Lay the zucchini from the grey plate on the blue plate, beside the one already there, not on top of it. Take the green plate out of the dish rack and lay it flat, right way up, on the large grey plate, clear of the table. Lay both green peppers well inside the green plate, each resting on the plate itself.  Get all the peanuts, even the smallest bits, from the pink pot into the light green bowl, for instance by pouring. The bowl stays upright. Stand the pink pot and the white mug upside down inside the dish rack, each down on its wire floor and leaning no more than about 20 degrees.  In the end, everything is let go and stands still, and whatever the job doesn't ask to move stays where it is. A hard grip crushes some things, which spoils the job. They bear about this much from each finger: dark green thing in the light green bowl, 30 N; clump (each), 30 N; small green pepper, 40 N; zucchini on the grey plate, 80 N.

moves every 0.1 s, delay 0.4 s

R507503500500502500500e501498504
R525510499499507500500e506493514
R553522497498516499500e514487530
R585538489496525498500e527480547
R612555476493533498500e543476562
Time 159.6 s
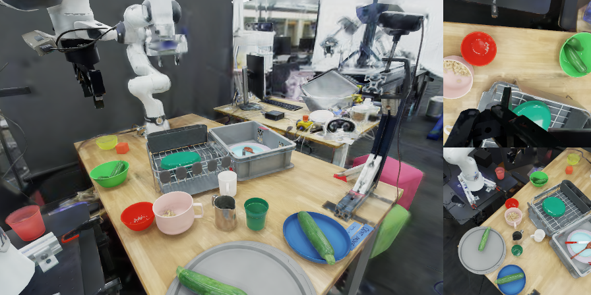C524 R408531407485598515432479570088e352448300

R628571459491538499500e561475570
R595556467493528500500e553482555
R596564452492530501500e566487553
R599571435491534500500e578494547
R577554448493527499500e562497535
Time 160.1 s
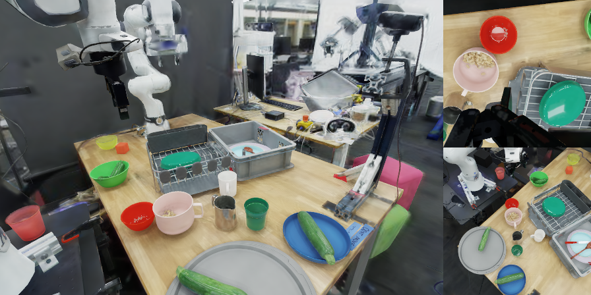C524 R437544401493598516455483588088e359444311

R578566429493530500500e576504530
R574575414493532500500e585511523
R556558432494525500500e567510516
R549566420493525501500e573517510
R540568417493526500500e573522503
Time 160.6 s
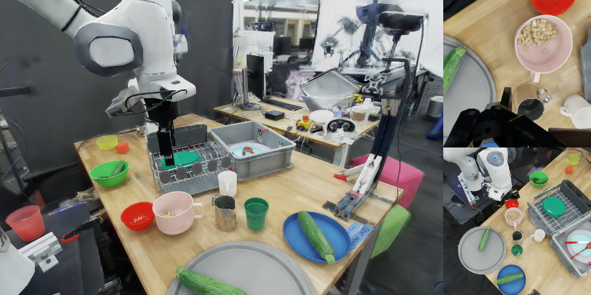C524 R469568378498599510490490599088e381441326

R533569414494526500500e572525495
R522563423495522501500e565526490
R515547447497516501500e549522490
R511527475498509500500e530514494
R510511494499505499500
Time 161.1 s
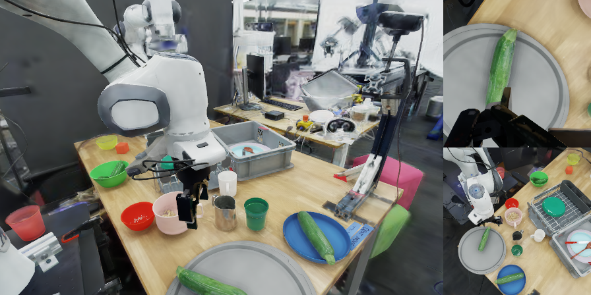C524 R486593345500600502525498597088e404445330

R509501503
R507498504
R506498502
R505498500
R504499499
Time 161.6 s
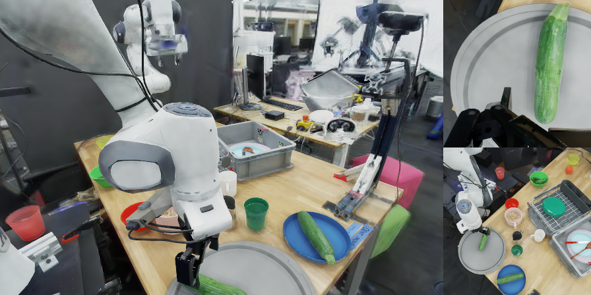C524 R488605332499600500537500593088e417450328

R503499499
hold
hold
hold
hold
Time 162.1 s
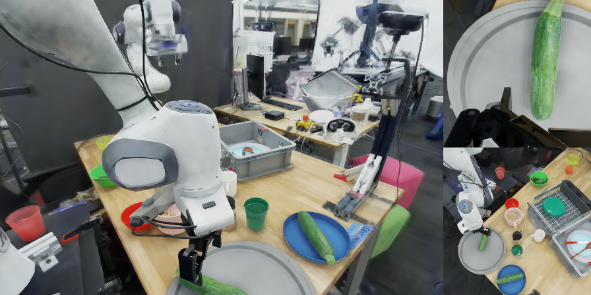C524 R489604332500600500538500592088e417450328

hold
R499516501500500501473
R500531501500501501473
R501541502500501500476
R502538502500501500487
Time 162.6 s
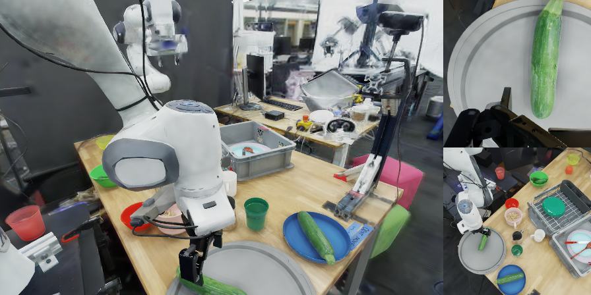C524 R490604332500600500538500592088e418451327

R503536502
R504530501
R504525501
R504521500
R503517500
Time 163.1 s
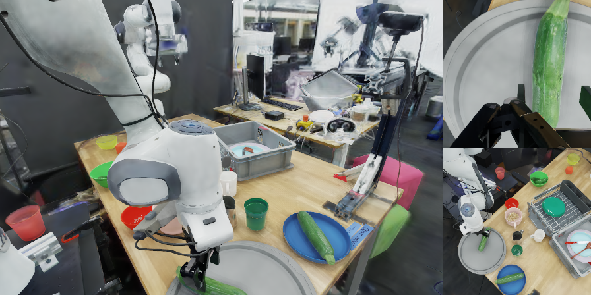C524 R489615332499600500539500592062e426456328

R503514500
R503512500
R503511500
R502511500
R502510500
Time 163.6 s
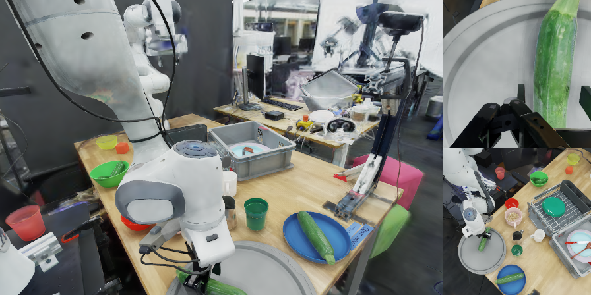C524 R489623333499600500539500592062e432461329

R502507500
R502504500
R502502500
hold
hold
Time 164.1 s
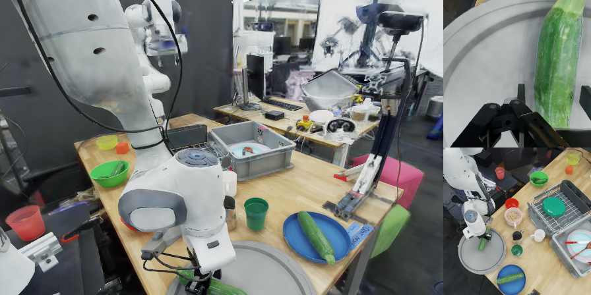C524 R489626333499600500539500592062e435464329

hold
hold
hold
R500500499500500500460
R500500499500500500460
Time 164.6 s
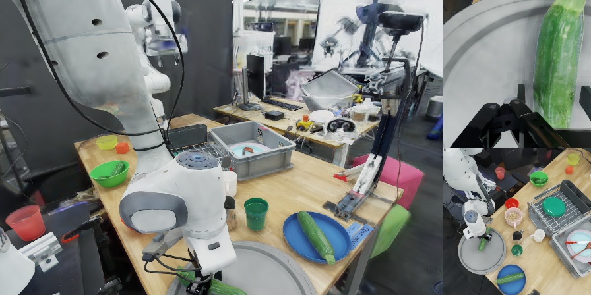C524 R490627333500600500539500592062e436464329

R500500498500500500460
R500500498500500500460
R500500499500500500461
R500500499500500500461
R500500499500500500461
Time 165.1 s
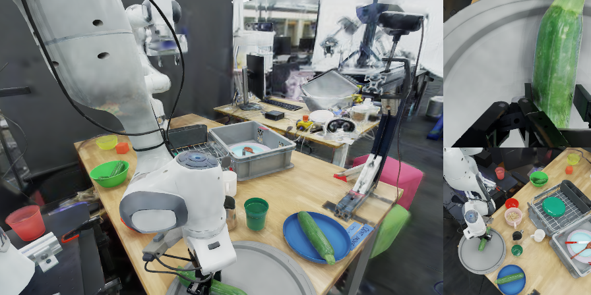C524 R490627333500600500539500592040e436464329

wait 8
R500476500
R500452500
R511447506501505500490
R520447514502509500490
R526455520503514500490
R520470520503512501490
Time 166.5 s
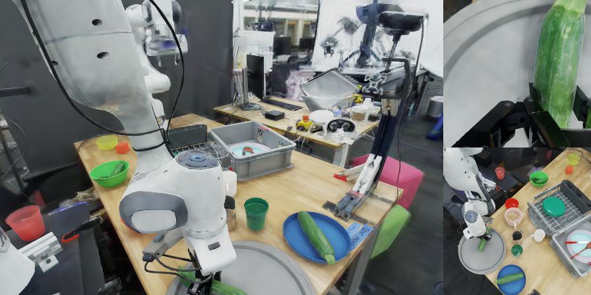C524 R491625332501600500540500592039e434463329

R523478524504513501490
R526482526505515502490
R533482528506517501490
R526486524505513502490
R529489525505513502490
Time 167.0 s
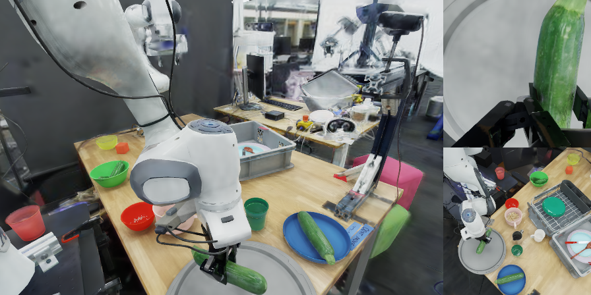C524 R501612335504600501550497587039e428458329

R531491526505515502490
R537491529505517501490
R541493532506518501490
R543494533506518501490
R543496531506518501490
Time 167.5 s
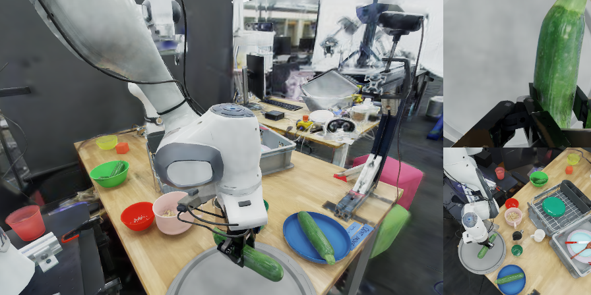C524 R512607341506600505564493577039e430459331

R544498530506519501490
R545499530506519501490
R545499529506519501490
R545500530506519501490
R546500530506519501490
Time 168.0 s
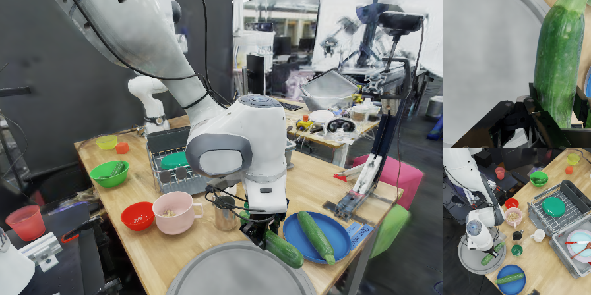C524 R527605350510599509579487560039e435464334

R545500530506518501490
R546502531506518501490
R546503531507518501490
R547504531507519501490
R547505531507519501490
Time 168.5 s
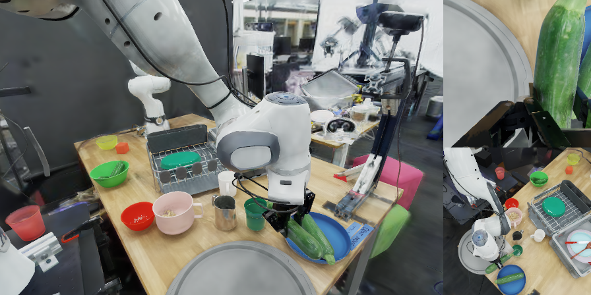C524 R544605358515598511590482540039e442473338

R548507531506519501490
R546507530506517501490
R535505525505513501490
R531505522505511501490
R527504520505511501490
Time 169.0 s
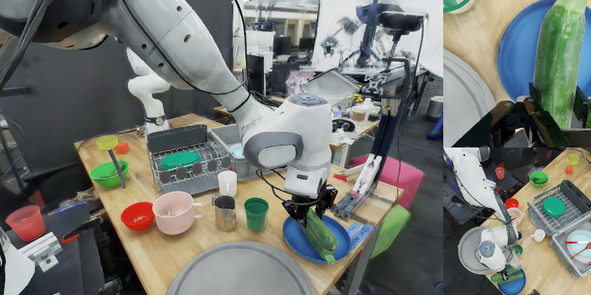C524 R559607366519597513596478518039e448484342

R525502518505510501490
R522501518505509502490
R519501516504508502490
R516500515504507502490
R514499514504506501490
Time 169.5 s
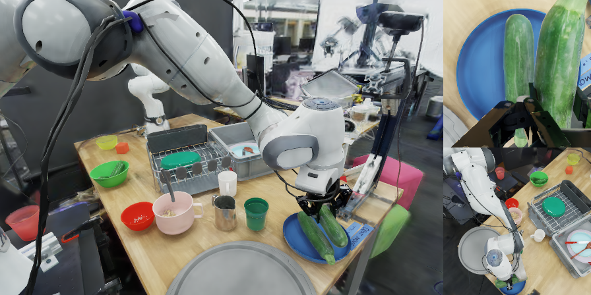C524 R569610371523597513597477505039e452494345

R512499514504505501490
R511498513504505502490
R511498513504505502490
R509497511503504502490
R506496510503503502490
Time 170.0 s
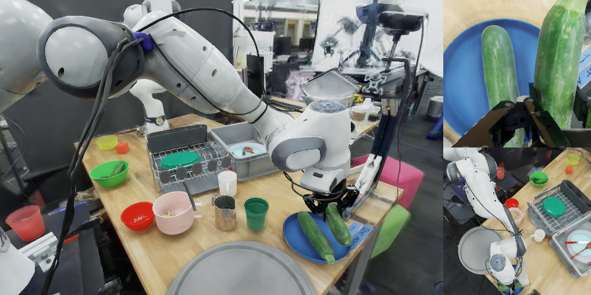C524 R575612374524596513597476497039e454501346

R503496509503503502490
R502495508503502502490
R501495508503502502490
R501495508503502502490
R501495506502502502490
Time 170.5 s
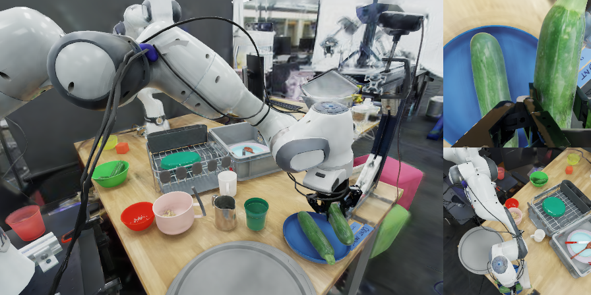C524 R578613375525596513597475495039e454505347

R501497504
R500499502
hold
hold
hold
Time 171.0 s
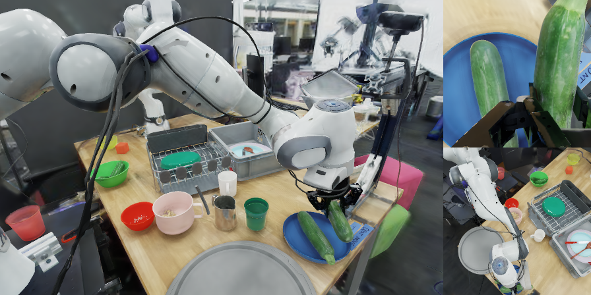C524 R578611377524596515597477492039e455506347

hold
hold
hold
R499509500500501500490
R498517500500502500490
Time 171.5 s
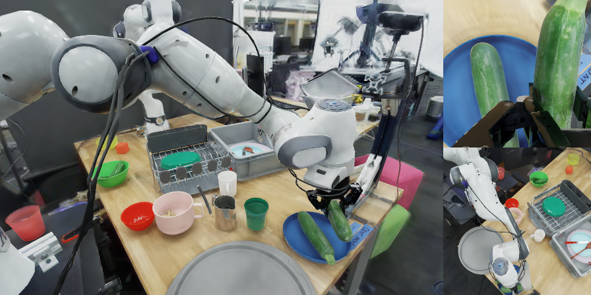C524 R578612377523596515597478492039e455507347

R498522500500503500490
R500519501
R502516501500503498490
R504513501500503498490
R505511501501502497490
R505510501501502497490
R505510500500502497490
R504510501500502498490
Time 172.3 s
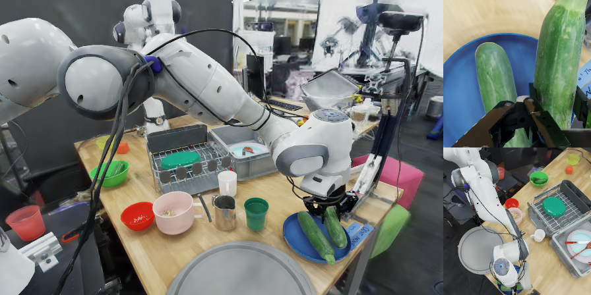C524 R576619377521597514597480489039e455510348

R504510501500502497490
R505508501500502497490
R504506500
R504504500
R504502500
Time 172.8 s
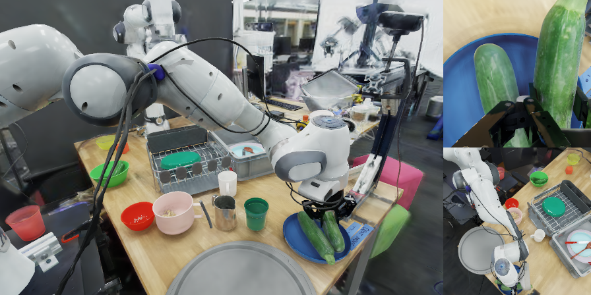C524 R576622377522597514597480487039e455512348

R504501500
R504501500
R503502500
R502501500
hold
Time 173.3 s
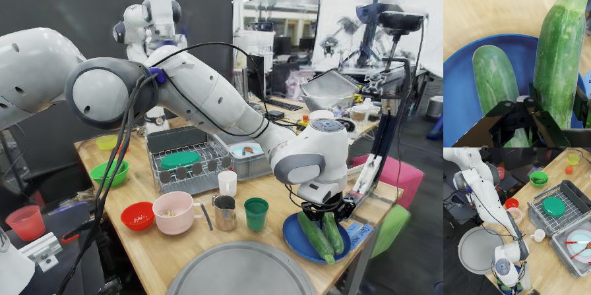C524 R576623377522597513597480486039e455513348

hold
hold
hold
hold
R499501500500500501514
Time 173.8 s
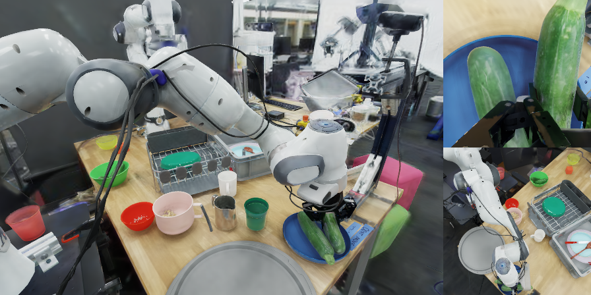C524 R577624377524596513596478485039e455514348

R499501500500500501506
R499501500500500501506
hold
hold
hold
hold
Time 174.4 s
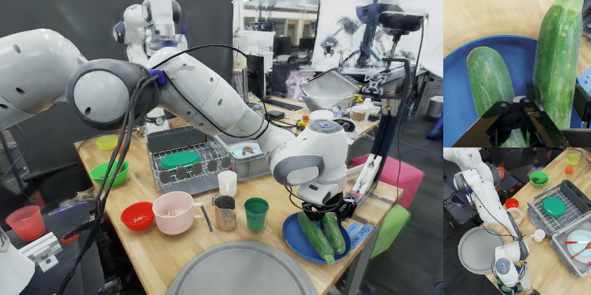C524 R577624377524596513596478485045e455514349

hold
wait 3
R499475499
R500451499
R498430499
R495415499
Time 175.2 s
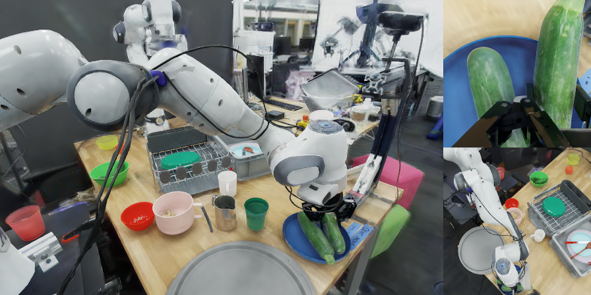C524 R577624377524596513596478485045e455513348

R490411499
R485414497
R482442496
R481470495
R482492494
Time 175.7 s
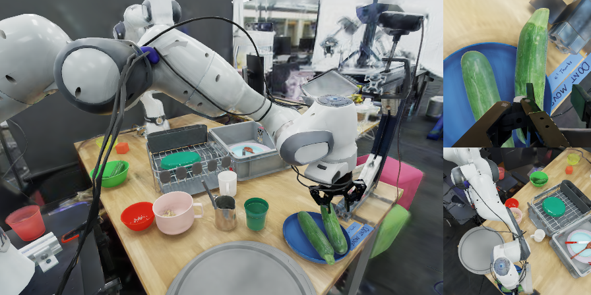C524 R581606378526596514596476485045e454506348

R484504493497499502500
R487504494
R489501495
R491499495
R492499496
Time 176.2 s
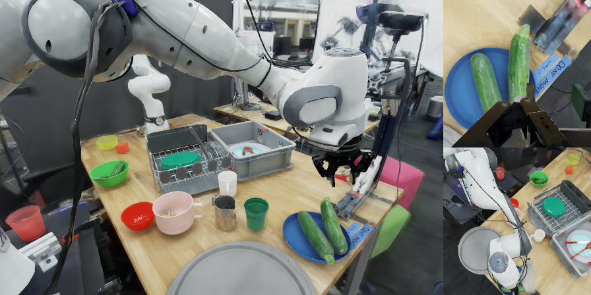C524 R580588379524596516596478485045e451493348

R494502496
R496504497
R499505499
R501503500
R502501501
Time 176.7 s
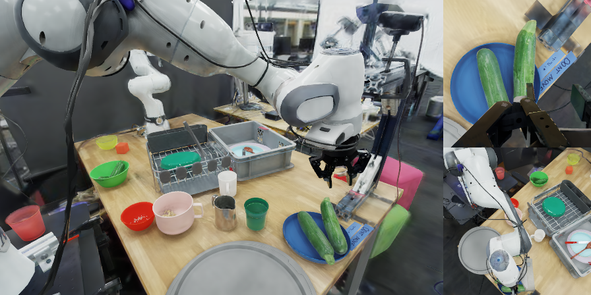C524 R577587378523596514597479486045e450491348

R502500502
R502500502
R502500502
R502500501
R502500501
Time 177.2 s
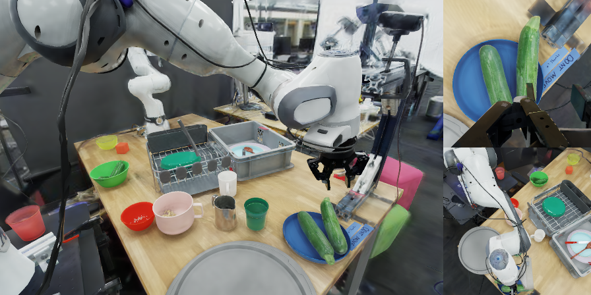C524 R576587377523596513597478486045e449490349

R502500501
R502500501
R502500501
R502500501
R502500501
R502501500
R502501500
R499501506501499500500e499500502
R490501525501494499500e495495509
R476500553502487498500e487488519
R456498583502478497500e477478531
R432496608503471496500e464467540
R407493622503465495500e451456544
R423491583502474496500e459460530
R408490576501471496500e451454527
R391490571501467494500e442449523
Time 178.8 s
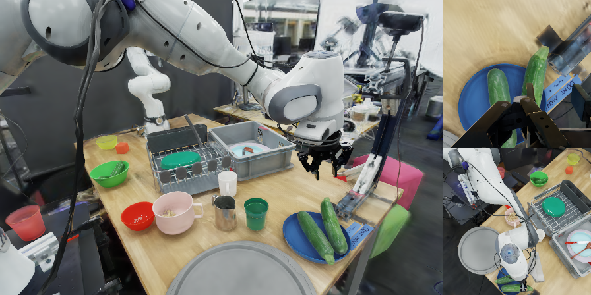C524 R571588394524595518597476498045e446489353

R365490576501461493500e430444523
R391492550500471494500e442453514
R379492540499470493500e437452508
R371494526499468492500e435452500
R356495517498464491500e429450493
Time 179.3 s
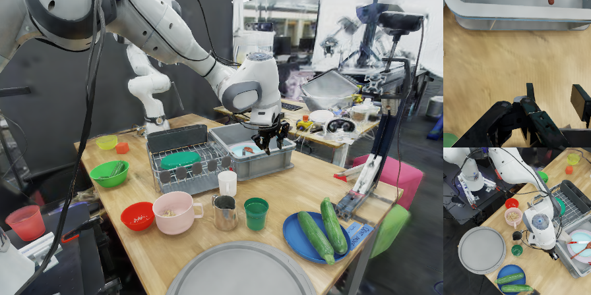C524 R535586442520593532586468540045e430478368

R390495502498474493500e445460490
R392495490497475492500e446461484
R398496478497474491500e450463478
R397498471497473491500e452465474
R404499467497475492500e456468472
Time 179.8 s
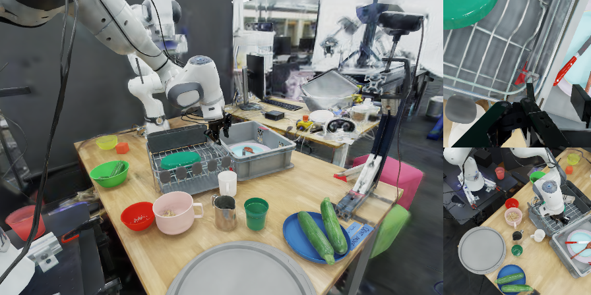C524 R487586464514591539560461570045e409466374

R423498464497480493500e465472472
R450497465497486495500e476478475
R476495469498492496500e487484480
R493495474499496498500
R501495479
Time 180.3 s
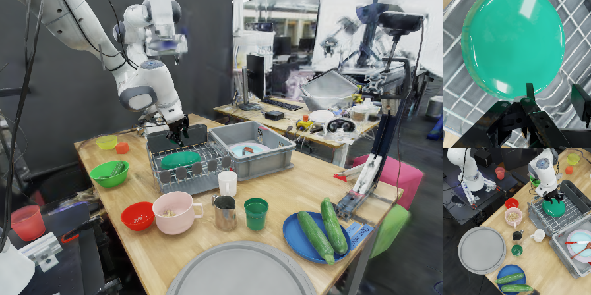C524 R450587463510591540531459586045e394457371

R502496482
R501497484
R499497485
R499497487
R498497491
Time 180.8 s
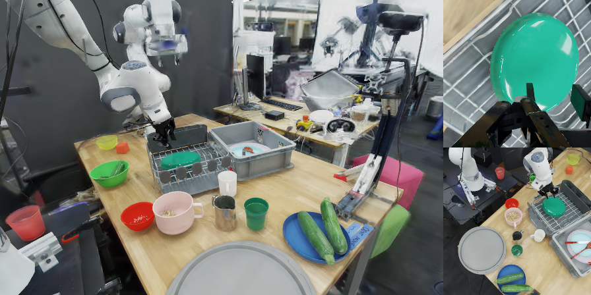C524 R445587460510592539525460588045e389454368

R498498496
R499499499
hold
R501501502
R501501501
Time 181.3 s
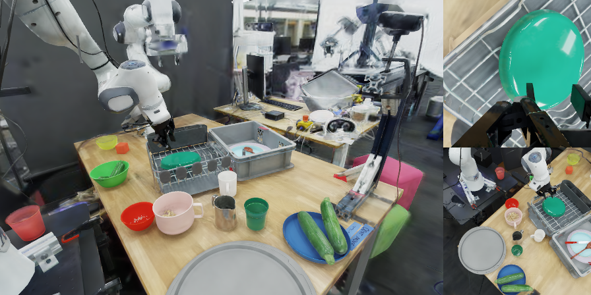C524 R444586455510592539524460589045e389452366

R502501501
R502501501
R501502501
R501502502
R501502502
R501502502
R501502502
R501502502
R501501502
R501501502
R501501502
R501500502
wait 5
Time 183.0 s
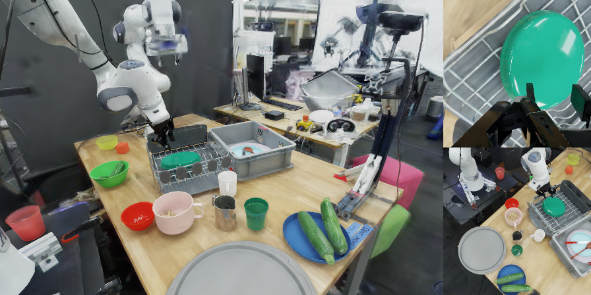C524 R444586456510592539523460589045e389452366

R500515500500500500540
R499530500500500500540
R500542500500500500540
R503544501500500499531
R505540503501499499521
R506535505501499499511
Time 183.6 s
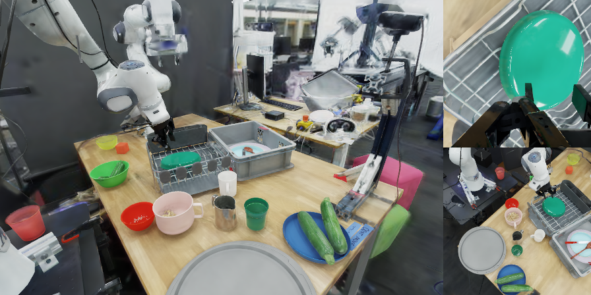C524 R444588456510591539524459588057e390454368

R506530506
R506525507504499499500
R506520507505499498500
R506514507505499498500
R508509509508498497500
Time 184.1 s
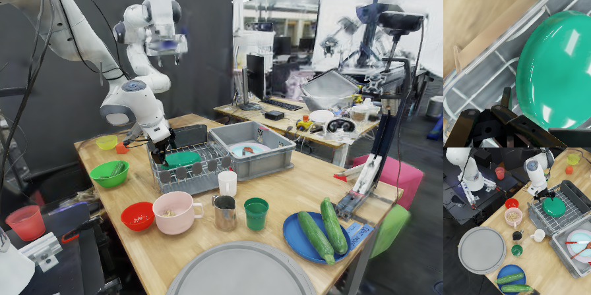C524 R443603455510592539525460588088e397461375

R508507511510498496500
R507502515512498495500
R507497517513497494500
R505494517513497494500
R505493515513498494500
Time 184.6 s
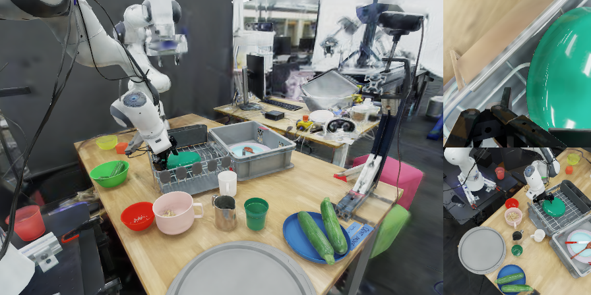C524 R444610455511589545526454585088e401466379

R505492512513498494500
R504490508514498495500
R503489506514498495500
R503487504514499495500
R501482505513496496500
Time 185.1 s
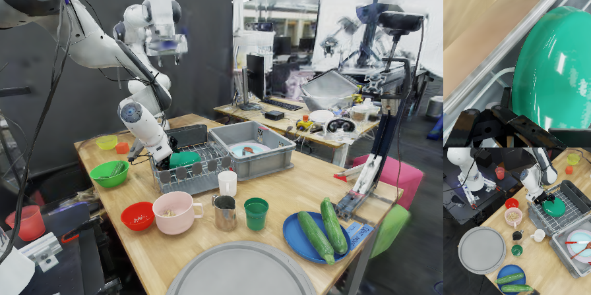C524 R445609461516579559522439576088e395468383

R499477507512493496500
R498470511511489497500
R496465516510487498500
R497462522508484499500
R500461524507483500500
